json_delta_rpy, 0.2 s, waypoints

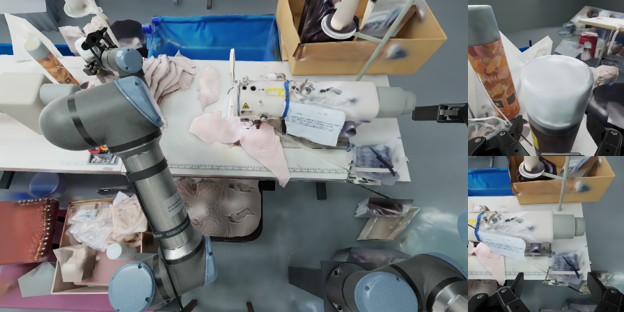R 377 -360 427, 49 0 -87, 1 -100 0, 88. L 779 635 117, 44 74 -50, 86 -51 0, 87. Camera 75 52 911, 37 2 -93, 4 -100 -1

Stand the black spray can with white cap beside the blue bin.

{"left": {"position": {"x": 0.0, "y": -0.1, "z": 0.0}, "grip": 0.54}}
